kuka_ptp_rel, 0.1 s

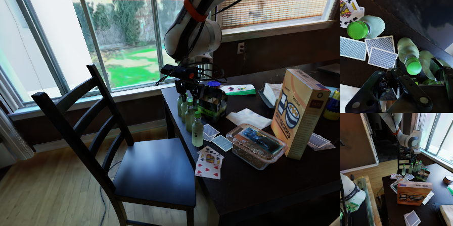R joints 11 33 -6 -104 4 137 73, 648 60 157, 0 0 -100, 94 35 0, 54. Camera 95 396 514, 78 -33 -53, -44 -89 -8

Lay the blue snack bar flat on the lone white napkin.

PTP_REL {A1 0.08, A2 -1.03, A3 -0.11, A4 -0.01, A5 -0.15, A6 -1.03, A7 0.09}
GRIP(54.3)
